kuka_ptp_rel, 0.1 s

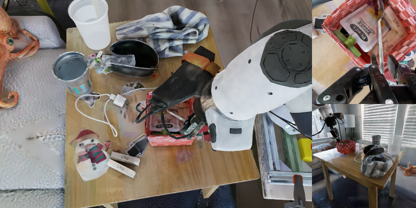R joints 10 -28 21 -146 -6 126 -108, 385 179 105, 22 -17 -96, -62 -78 -1, 24. Camera 452 415 660, 3 -45 -89, -100 -5 -1

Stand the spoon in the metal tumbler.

PTP_REL {A1 -0.09, A2 0.28, A3 -0.01, A4 -0.32, A5 -0.25, A6 0.57, A7 0.08}
GRIP(23.0)
